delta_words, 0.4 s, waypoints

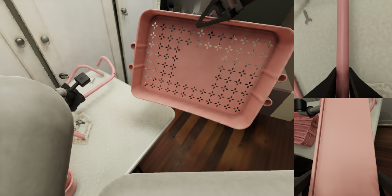R 154 149 446, -77 64 7, 36 35 86, 74. L -298 455 453, 11 75 65, 75 37 -55, 17. Base. Camera 530, -1 71 71, 100 2 0

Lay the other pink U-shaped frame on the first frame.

R left 10 down 70 away 10 tipnear 13 cw 11 tipleft 13 close 41 L left 13 down 41 near 1 tipaway 2 ccw 1 tipleft 3 close 17 B500500500
